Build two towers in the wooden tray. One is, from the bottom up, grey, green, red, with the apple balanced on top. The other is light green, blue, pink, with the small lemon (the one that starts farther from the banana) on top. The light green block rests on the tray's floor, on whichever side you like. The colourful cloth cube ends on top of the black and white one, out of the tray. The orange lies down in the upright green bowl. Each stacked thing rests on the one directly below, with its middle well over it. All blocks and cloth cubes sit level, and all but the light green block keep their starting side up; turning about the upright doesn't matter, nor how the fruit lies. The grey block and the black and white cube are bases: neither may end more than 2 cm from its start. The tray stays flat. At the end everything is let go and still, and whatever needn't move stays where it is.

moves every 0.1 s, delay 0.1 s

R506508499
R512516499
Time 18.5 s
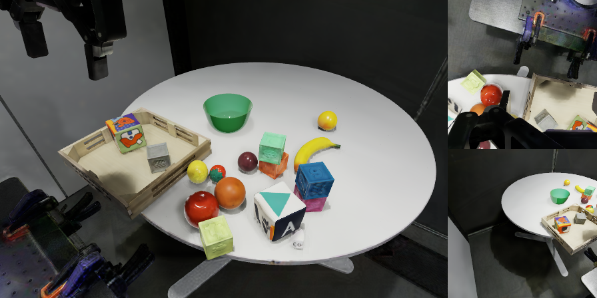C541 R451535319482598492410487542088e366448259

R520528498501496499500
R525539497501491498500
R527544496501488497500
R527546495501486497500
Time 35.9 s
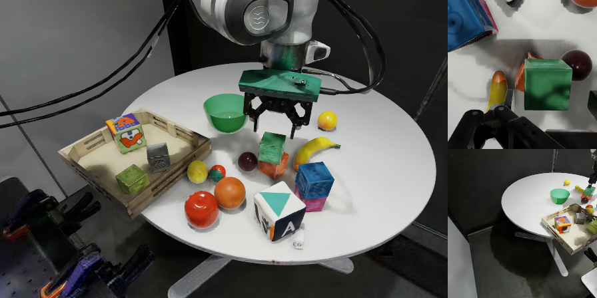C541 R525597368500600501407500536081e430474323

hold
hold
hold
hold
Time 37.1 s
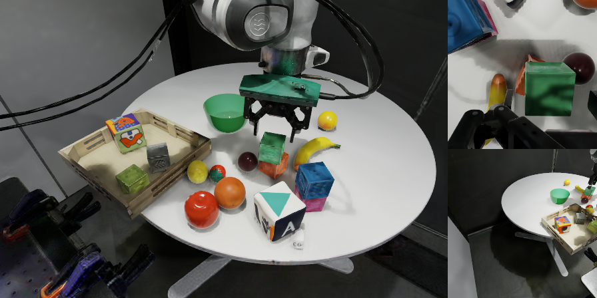C541 R525600367500600500407500536081e431475324

R503511504
R503511504
R502511504
R501511504502500500500
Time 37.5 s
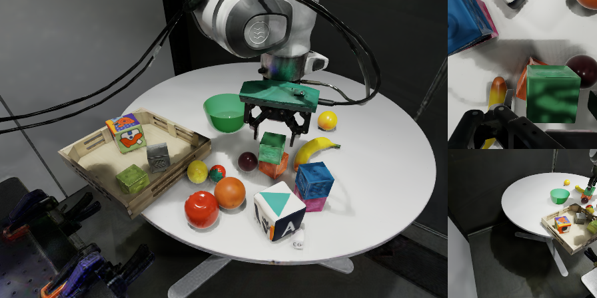C541 R525603367500600499407500536081e432477324

R501511504
R501511504
R501508505
R502506505
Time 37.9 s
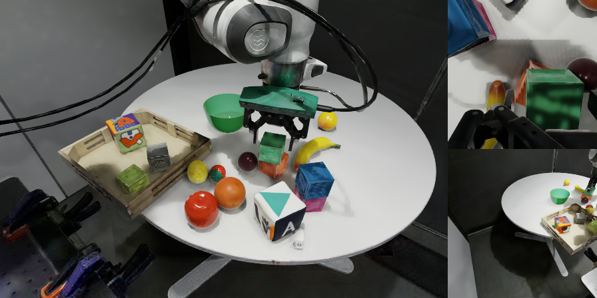C541 R525606366499600499407500536081e433478325

R502503506
R502502506
R502501506
R502501505
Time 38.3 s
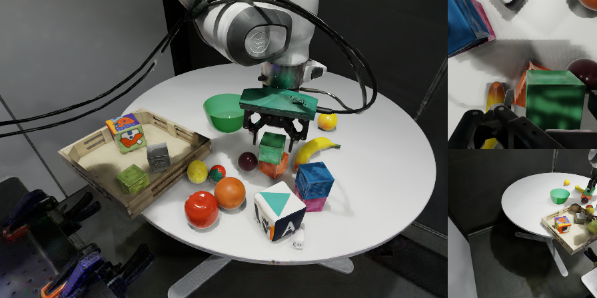C541 R525606366499600499407500536081e433479325

R501502504
R501502502
hold
hold
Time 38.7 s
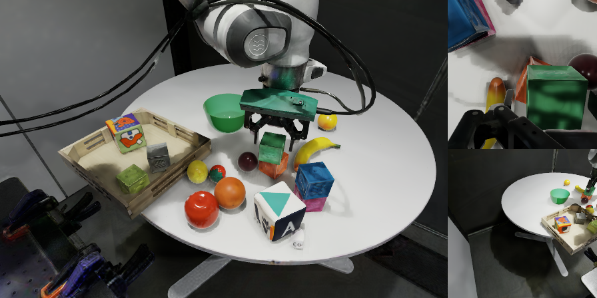C541 R526607368500600501407500536081e434479325

hold
hold
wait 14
R499499500499500500460
R499499500499500500460
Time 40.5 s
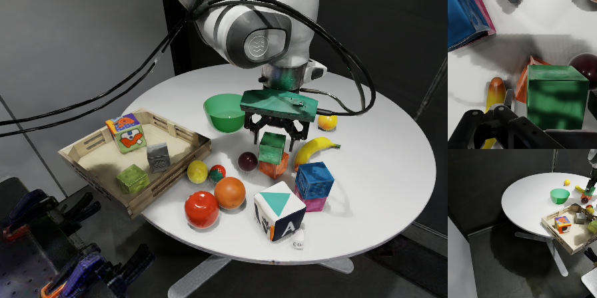C541 R526607368500600501407500536080e434479325

R499500500499500500460
R499500500499500500460
R499500500499500500460
R499500499499500500460
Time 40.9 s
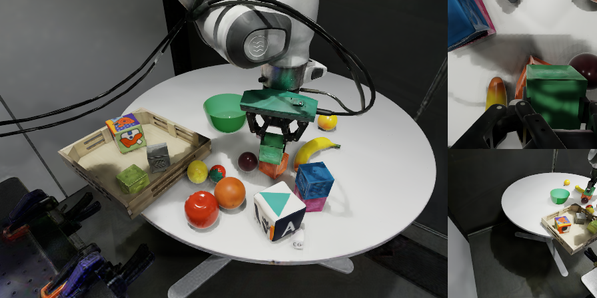C541 R526607368500600501407500535049e434479325

R494491498498501501460
R488481497498501503460
R473471498498506503490
R459463499498512501490
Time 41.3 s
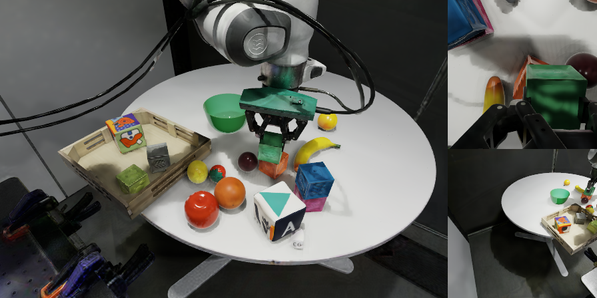C541 R524606368499600501407499536048e432478325

R449466499498517500490
R442472498498520500490
R448480496498519499490
R451486495499519498490
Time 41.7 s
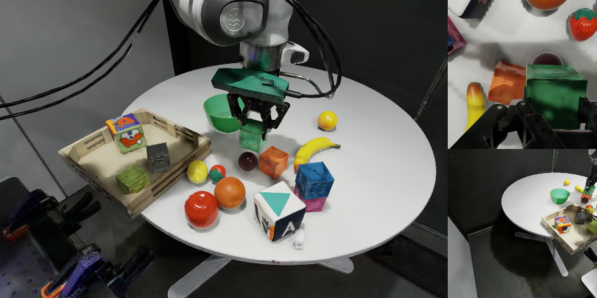C541 R512598371497600501413497549048e425470324

R452490494499520498490
R457492494499518498490
R456493495499519497490
R455494497499520497490
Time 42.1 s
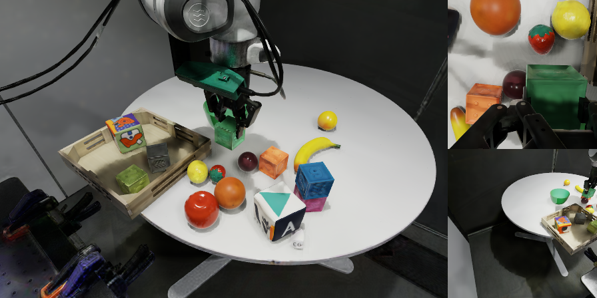C541 R498597372497600500423498563048e417463322

R458494497499518497490
R457496497500518497490
R456496497500519497490
R460497497500518497490
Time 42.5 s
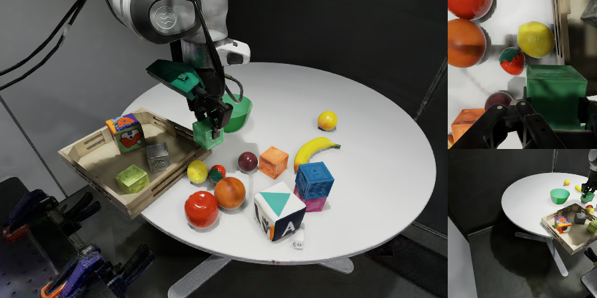C541 R485598373498600500435499576048e410459321

R458498498500519498490
R457499498500519498490
R460499498500518498490
R461501499500518498490
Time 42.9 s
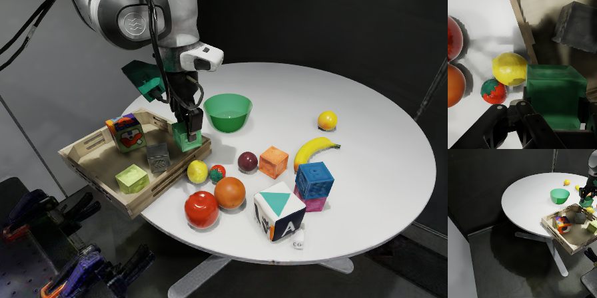C541 R471600374498600500449499586048e405456319

R465501499500517498490
R469501499500516497490
R475501499500513497490
R485498498500509498490
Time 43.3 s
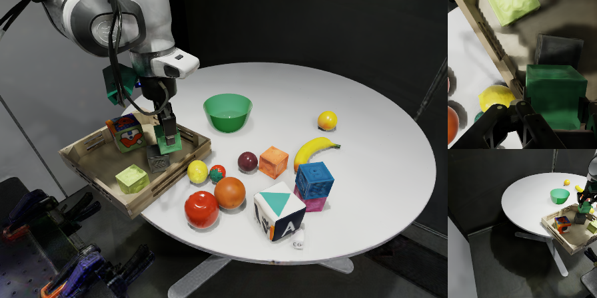C541 R460602374499600500463500593048e401454319

R490499499500507498490
R494499499501505498490
R494500500501504498490
R494500500501504498490
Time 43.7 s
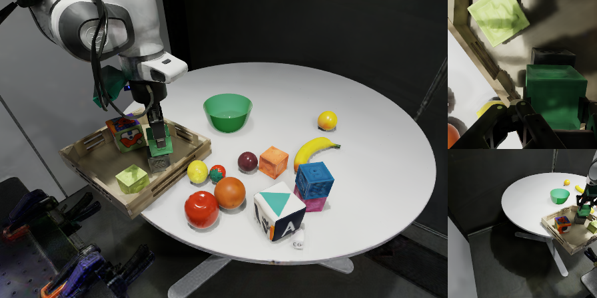C541 R455604374499600499468500595048e399454319

R493500502501504499490
R494500503501503499490
R494501504501503499490
R494501504501503499490
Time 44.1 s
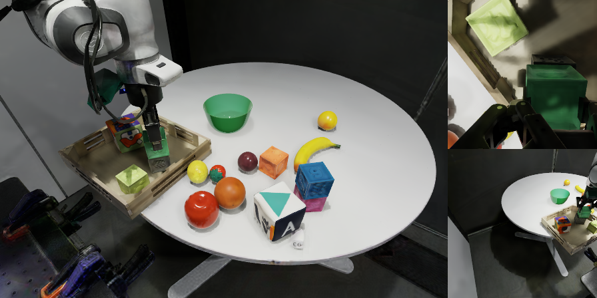C541 R453605373499600499470501595048e399454319

R496500504501503499490
R498499504501503499490
R500498504501503499490
R501498504501503499490
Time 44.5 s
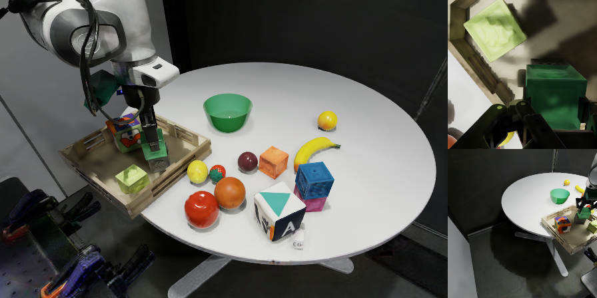C541 R451606373500600499470501595048e398454319

R501498504
R501498504
R501498504
R501498503
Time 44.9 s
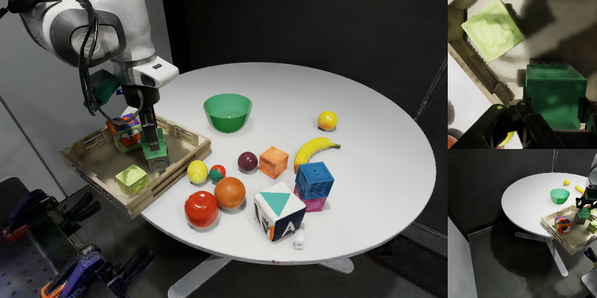C541 R451606374500600499472501596048e398454319

R501499502
hold
hold
hold
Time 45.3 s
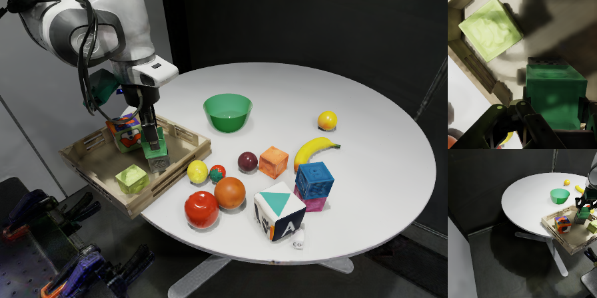C541 R452606374500600500473500596048e398454319

R500499501500499500536
R500499500500499500536
R500499500500499500536
R500500500500499500528
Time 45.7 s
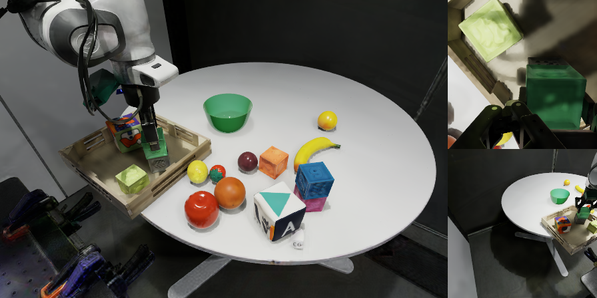C541 R452606374501600500473500596061e398454319

R499490498499499501519
R498481496498499502509
R508470492498500502500
R519463487
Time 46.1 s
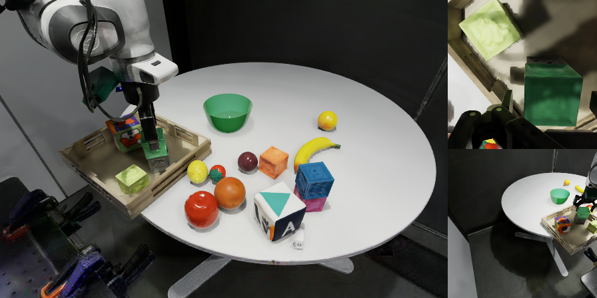C541 R451603375500600500472500596084e398453318

R532465483
R539471480498502501500
R543479479
R546486479498501501500
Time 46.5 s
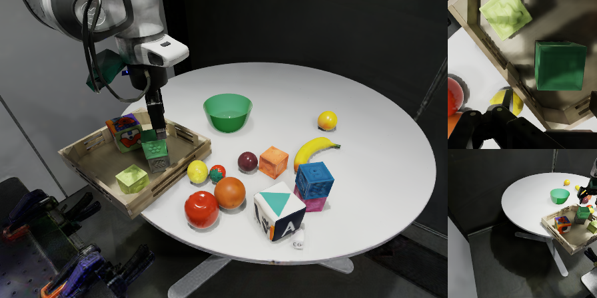C541 R459594372500600500475500597084e398450311

R549490479
R549493479498500501500
R551497480498501501500
R551500481
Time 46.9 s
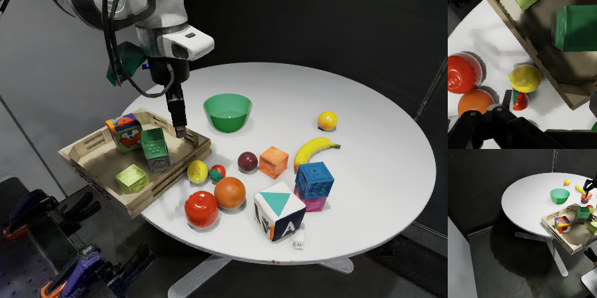C541 R472589366501600501477499597084e400450309

R551503482498501501500
R552505483498501502493
R552507483498501502493
R552507484498501502494
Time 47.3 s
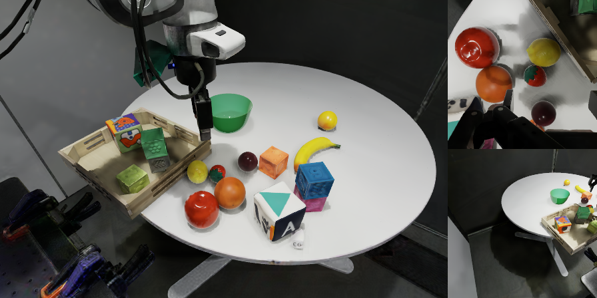C541 R486587361502600501479500598079e404452310

R553508484
R553509484499501502500
R553510484
R552511484499501502500
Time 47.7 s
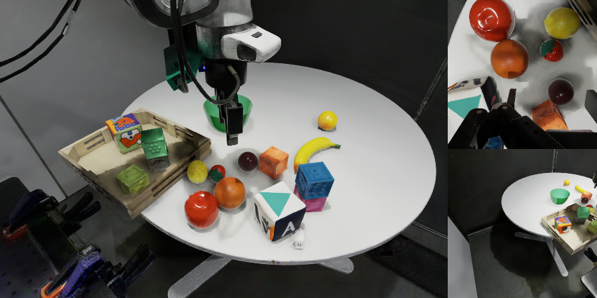C541 R500587356502600501482500598076e410455314

R552512484
R551512485499501502500
R551514485
R551515486499500503500
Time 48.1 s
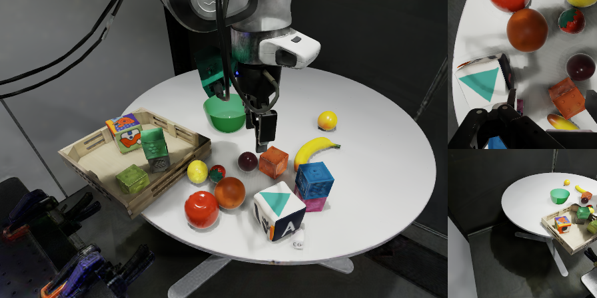C541 R514587350503600500484500599076e417460316

R551516486499500503500
R550518488500500503500
R546519489500500503500
R540519491500500503500
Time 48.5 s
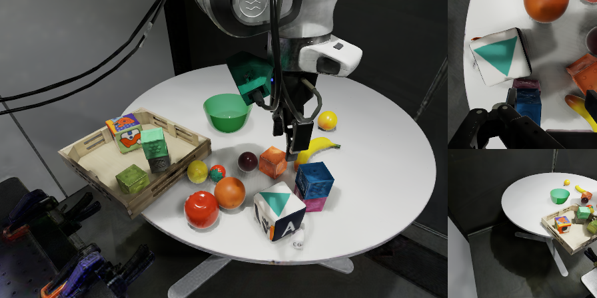C541 R527589345503600500487501599076e424466318

R534518494500499503500
R525516497500499503500
R520516499501498503500
R517516500501498503500
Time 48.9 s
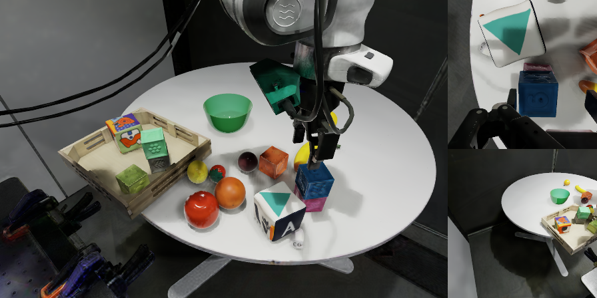C541 R536591342503600499488501599076e430471319

R514516500501498503500
R513516499501498503500
R512516499501498503500
R511516499501498503500
